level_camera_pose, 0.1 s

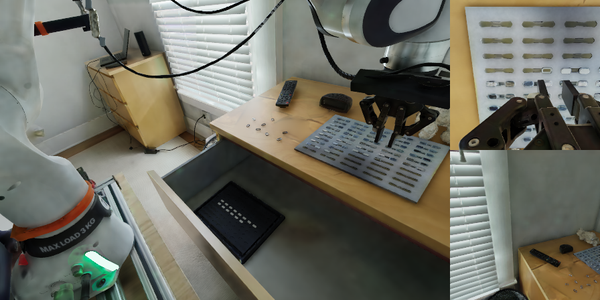R 315 341 411, 2 100 1, -65 0 76, 23. Camera 407, -10 60 79, 99 16 0
R579585353502600501435500576023

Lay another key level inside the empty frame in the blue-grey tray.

R578585352500600500435500576023
